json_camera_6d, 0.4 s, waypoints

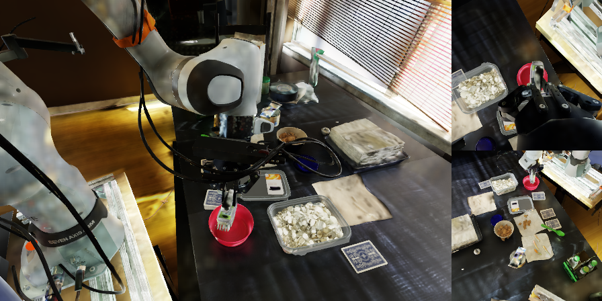R 8 119 536, -6 93 36, -97 -13 19, 22. Camera 572, -2 -76 -65
{"arm": {"position": [0.008, 0.119, 0.536], "rotation": [-0.225, 0.337, -0.914, -0.973, -0.132, 0.191], "gripper": 0.022}}

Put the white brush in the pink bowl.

{"arm": {"position": [0.011, 0.139, 0.551], "rotation": [-0.227, 0.341, -0.912, -0.972, -0.137, 0.190], "gripper": 0.000}}
